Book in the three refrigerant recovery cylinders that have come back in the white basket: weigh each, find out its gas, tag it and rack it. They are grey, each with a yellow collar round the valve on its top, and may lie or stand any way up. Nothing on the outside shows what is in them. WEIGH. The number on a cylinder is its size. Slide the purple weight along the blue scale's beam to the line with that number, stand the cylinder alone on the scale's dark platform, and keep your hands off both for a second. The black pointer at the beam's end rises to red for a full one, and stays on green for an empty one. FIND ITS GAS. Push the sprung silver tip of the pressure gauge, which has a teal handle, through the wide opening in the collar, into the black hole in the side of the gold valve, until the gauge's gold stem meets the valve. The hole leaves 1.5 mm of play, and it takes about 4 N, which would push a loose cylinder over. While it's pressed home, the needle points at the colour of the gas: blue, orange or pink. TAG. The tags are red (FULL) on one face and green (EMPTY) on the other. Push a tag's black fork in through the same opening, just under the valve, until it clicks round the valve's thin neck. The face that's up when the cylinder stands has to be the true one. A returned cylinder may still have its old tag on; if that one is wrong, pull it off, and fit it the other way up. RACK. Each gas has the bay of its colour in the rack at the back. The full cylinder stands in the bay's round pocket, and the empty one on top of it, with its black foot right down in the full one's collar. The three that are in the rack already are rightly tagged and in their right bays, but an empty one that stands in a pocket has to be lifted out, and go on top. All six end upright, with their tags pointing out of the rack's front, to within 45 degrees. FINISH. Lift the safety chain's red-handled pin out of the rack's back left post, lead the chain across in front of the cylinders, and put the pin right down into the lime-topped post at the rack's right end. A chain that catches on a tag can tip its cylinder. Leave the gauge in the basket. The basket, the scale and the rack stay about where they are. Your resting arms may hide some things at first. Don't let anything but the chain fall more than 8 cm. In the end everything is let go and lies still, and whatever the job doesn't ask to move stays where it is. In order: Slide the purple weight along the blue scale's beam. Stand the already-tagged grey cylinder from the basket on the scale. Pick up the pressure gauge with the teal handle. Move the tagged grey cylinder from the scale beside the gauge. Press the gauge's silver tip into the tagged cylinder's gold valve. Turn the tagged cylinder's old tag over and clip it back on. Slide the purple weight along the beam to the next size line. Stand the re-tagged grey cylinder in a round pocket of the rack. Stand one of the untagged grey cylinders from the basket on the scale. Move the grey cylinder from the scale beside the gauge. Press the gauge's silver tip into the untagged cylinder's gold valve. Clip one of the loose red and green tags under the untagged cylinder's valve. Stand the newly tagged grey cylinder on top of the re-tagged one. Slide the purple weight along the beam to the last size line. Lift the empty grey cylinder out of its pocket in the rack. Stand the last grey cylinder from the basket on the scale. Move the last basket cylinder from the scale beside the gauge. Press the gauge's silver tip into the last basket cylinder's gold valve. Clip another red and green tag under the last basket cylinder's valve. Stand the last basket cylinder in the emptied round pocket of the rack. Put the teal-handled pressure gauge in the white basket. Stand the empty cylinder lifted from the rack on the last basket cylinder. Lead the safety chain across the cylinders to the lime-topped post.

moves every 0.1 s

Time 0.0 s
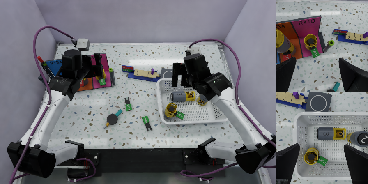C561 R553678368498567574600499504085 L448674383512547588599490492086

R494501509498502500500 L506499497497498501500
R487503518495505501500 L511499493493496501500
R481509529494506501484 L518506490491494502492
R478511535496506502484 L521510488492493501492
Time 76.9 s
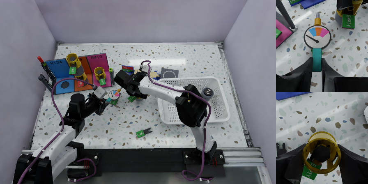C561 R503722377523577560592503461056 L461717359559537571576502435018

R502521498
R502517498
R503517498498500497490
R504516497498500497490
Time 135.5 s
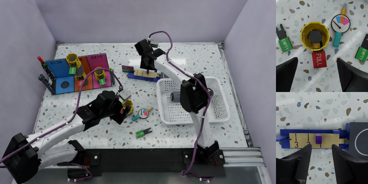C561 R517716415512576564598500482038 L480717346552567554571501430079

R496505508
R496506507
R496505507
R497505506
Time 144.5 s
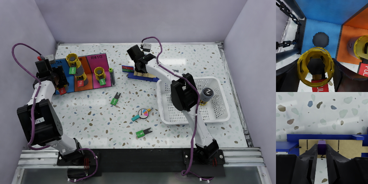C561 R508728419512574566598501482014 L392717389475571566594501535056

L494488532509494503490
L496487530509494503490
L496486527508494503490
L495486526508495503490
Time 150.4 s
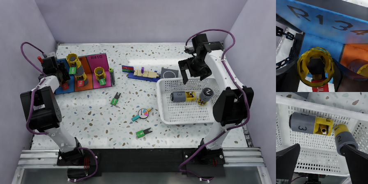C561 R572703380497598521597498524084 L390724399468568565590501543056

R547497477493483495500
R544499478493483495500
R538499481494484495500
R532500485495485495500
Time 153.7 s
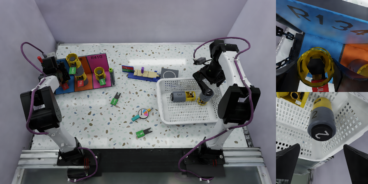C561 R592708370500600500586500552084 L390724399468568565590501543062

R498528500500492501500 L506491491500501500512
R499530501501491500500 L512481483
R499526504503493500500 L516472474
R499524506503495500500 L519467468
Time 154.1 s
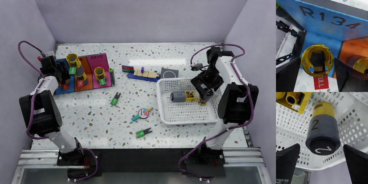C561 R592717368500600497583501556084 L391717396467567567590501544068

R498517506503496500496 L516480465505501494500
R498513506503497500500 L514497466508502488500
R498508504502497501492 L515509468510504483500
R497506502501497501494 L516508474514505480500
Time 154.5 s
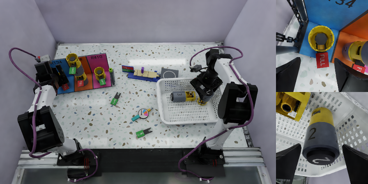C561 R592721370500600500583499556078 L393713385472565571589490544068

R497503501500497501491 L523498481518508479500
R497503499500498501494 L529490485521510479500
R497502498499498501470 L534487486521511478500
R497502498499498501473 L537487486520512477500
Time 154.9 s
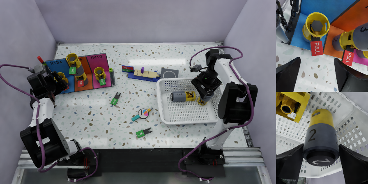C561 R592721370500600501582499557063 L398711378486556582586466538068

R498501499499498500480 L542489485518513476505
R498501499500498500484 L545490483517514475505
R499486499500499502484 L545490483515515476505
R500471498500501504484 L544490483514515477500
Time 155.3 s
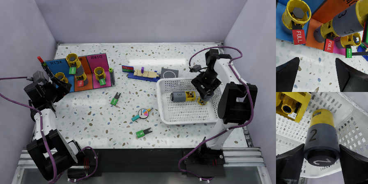C561 R592721370500600500581500558062 L407708373503544590579444525073

R500464498501502504490 L539491487511514481500
R500451499502503506490 L540493486510514482500
R500445498502504506490 L540493485509514482500
R500446495501504506490 L537495485507513483500
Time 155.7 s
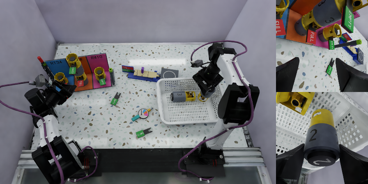C561 R591713371497600502581502558062 L415705370516536592571431514073

R499444493502505507490 L537495485506513483500
R497445490503505508490 L537494486506513483500
R496443488504506509490 L539496485505513483500
R497453489503506507490 L532498487504512487500
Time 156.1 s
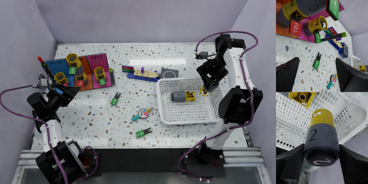C561 R591697372491599506582504556062 L423702366529526592560420504073

R494452490507507508490 L534496487504513486505
R491450490511508509490 L540495486504515484505
R491452491513508509490 L540498485503515484500
R489444492518510510490 L544495483503516483500
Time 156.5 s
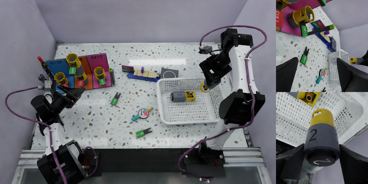C561 R589688371486598512584505555062 L432700363540519590548412497078

R486439492521511511490 L544492483503517482500
R486446494519511511490 L539494485502515485500
R482446495519512514490 L539494485502516485500
R477447496518512518490 L539493485501516485500
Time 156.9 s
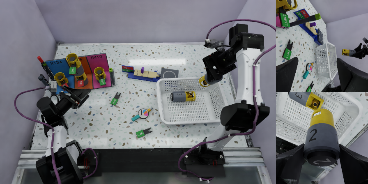C561 R585676370479594527587505550062 L442697361552510585534407490078

R481456498515510516490 L533496487501513488500
R475455498514510520490 L534497487500514487505
R469455497512510524490 L533496488500514487505
R458458497508509528490 L537496487499516486505
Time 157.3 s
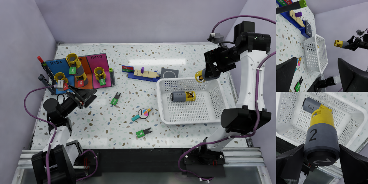C561 R580669370468588535589515544062 L451694359563503577521403487082

R450460496505508531490 L538495487499516486500
R444468495499505531490 L537492487500515486500
R440473494495502532490 L536491488500515486500
R438480493493500530490 L534491490499514487500
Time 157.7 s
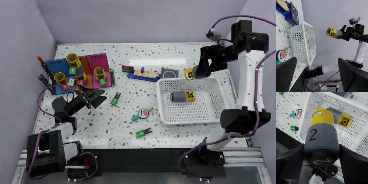C561 R567665369451580534585536539062 L462693356576496565505401489083

R439488495491499528490 L533490491499514487500
R453493497492499523490 L525489492501510490500
R458495500496501521490 L529486495501510491500
R461494504501504521490 L535482497501510491500
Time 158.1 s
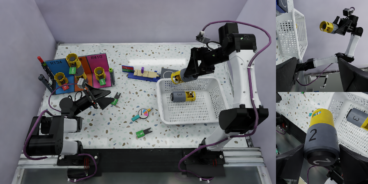C561 R555668366438575523577554534062 L471692354583491555493400493083

R467492504503505519490 L532483499502509493500
R467485503507505518490 L534486504502504494500
R470478506511505518490 L534488508502500495500
R471479505511505518490 L538487509502498496500
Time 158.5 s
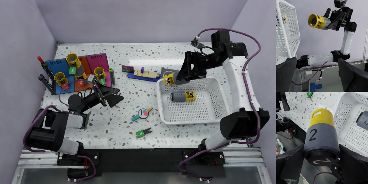C561 R548673366433570525574561529062 L483687354587485546487401493083

R471481505510504518490 L539489516502497497500
R471482507510504518490 L537492524500495498500
R473481507510504518490 L534497527499495500500
R471482507510504519490 L531501532498495501500
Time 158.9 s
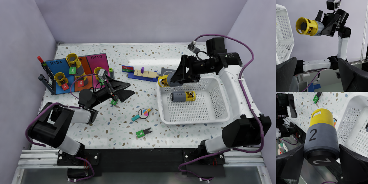C561 R542676365429564528570566527062 L493682358587481545483402491083

R469481507511505520490 L528503536499495502500
R467480507512505521490 L519506528499496503500
R467479508512505522490 L512509517499496503500
R469476510513505522490 L505511505499498503500
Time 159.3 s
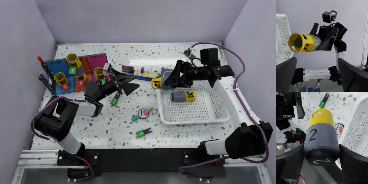C561 R534682364424555534564573523062 L499680367586482548484402492083

R471474512513505522490 L504509500
R472473511514504522490 L504508499
R474471511514504522490 L504508499
R480467510514503519490 L504507499
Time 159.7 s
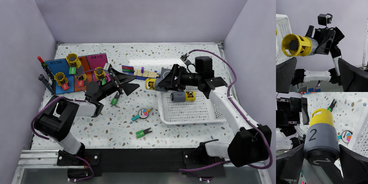C561 R528686364420545539556580521062 L500681367586483549485402492083

R482465511514503518490 L503506500
R484464511515504518490 L501504500
R486466509514503516490 L500502500
R487468507513504516490
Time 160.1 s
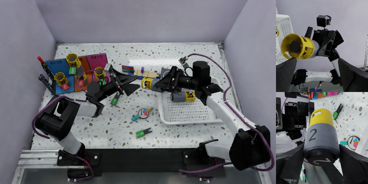C561 R524687364417536543548585521062 L500682367586483549486401491083

R489465510514505516490
R490465510515505516490
R491465509515506517490
R490463509515505519490
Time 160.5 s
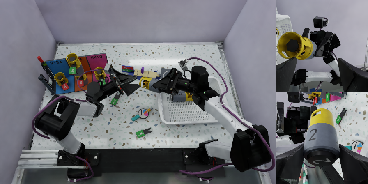C561 R522689365417529548542588520062 L500682367586483549486401491083

R491461507515505519490
R493458507516505519490
R494456507515504516490
R496456507515502513490
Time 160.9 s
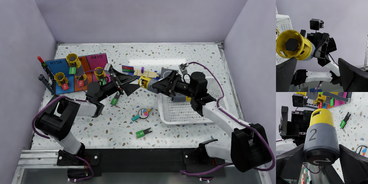C561 R521690365417521552535592519062 L500682367586483549486401491083

R497457506514501511490
R498460505513501509490
R498464504512500508490
R499466504511500507490
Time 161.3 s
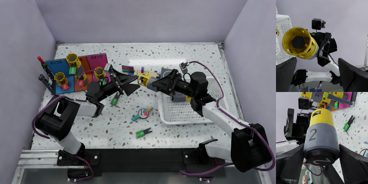C561 R520687366417516553532592521062 L500682367586483549486401491083

R499468503511500506490
R499472503510500505490
R499477502509500504490
R499484503507500502490
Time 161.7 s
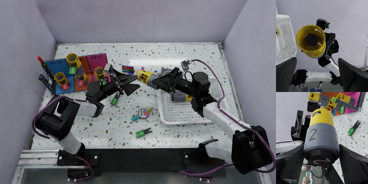C561 R520681366417509554528592528062 L500682367586483549486401491083

R499490502504500501490
R499495502
R500496502
R500497501
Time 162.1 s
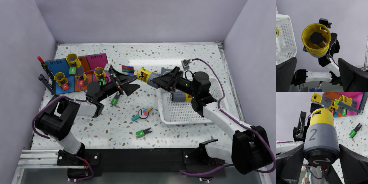C561 R520680366417507555527592530062 L500682367586484549486401491083

hold
hold
R500502500
R500502500
R500502500
hold
R500502500
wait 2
R500502500
R500502500505499496490
R500502500512499491490
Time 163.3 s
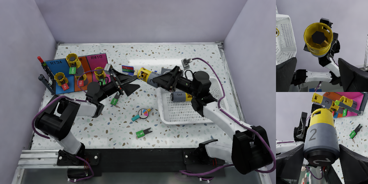C561 R520679367417507555528591532062 L500682367586484549486401492083

R500501500518498488490
R500501499521498486490
R500500499523498485490
R500500499524499484490
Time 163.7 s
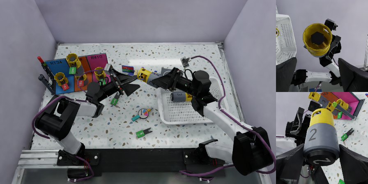C561 R520679366416507553537580548062 L500682367586484549486401492083

R501500500524499484490
R501501502524500484490
R502501503524500484490 L506497506501498500500
R502502504524501484490 L513493512502497501500
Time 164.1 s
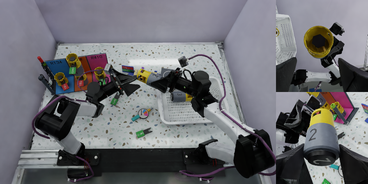C561 R519679365415507552544562565062 L501683367586484549486401492083

R503501504518501488490 L519492516502497501500
R503501504512502492490 L521489519502497501500
R503500504507502495490 L518489520503496500500
R503500504504502497490 L511492516502496501500
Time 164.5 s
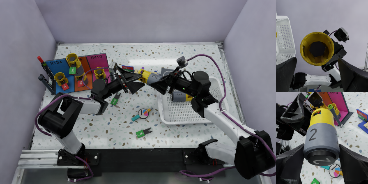C561 R519679365415507552548551571062 L506682370586484549486401493083

R502500503503502498490 L510493514502496501500
R502499503502502499490 L509492513503497501500
R502499502 L510490513504498500500
R501499502 L510491513504498500500
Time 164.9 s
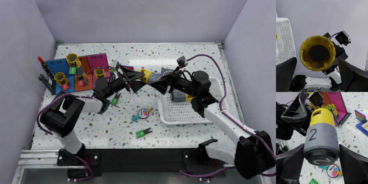C561 R520679366415507553549549572062 L508681372585485550486401493083

L508492511503498500500
L508491510503498500495
L509489510504498500495
L508490510504498500489
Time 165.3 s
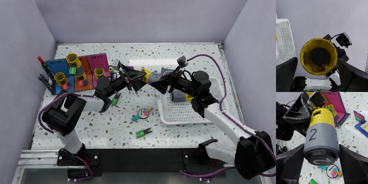C561 R520679366416507554550549572062 L510681373585485550486401493079

L506491509503498500493
L503492508503498501495
L502492507503498500500
L502491507504498500500
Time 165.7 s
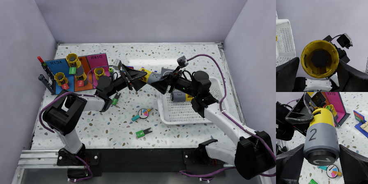C561 R520679366416507554550549572062 L511682373585485550487401494073

L502490506504498500500
L502491506504498500493
L501496504502499500493
L501499501501499500494
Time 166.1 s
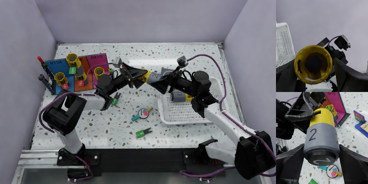C561 R520679366416507554550549572062 L511679375584483551487401490067

hold
hold
hold
L500501500499500500476
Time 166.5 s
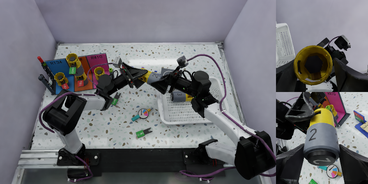C561 R520679366416507554550549572062 L512679375584483551487401489063

L500501500499500500476
L499500500500500500482
R500502500 L499499499500501500487
R500502500 L499499499500501500487
R500502500 L499499499500501500487
R500502500
R500502500
R500502500
R500502500
hold
hold
R500502500
R500502500
R500502500
R500502500
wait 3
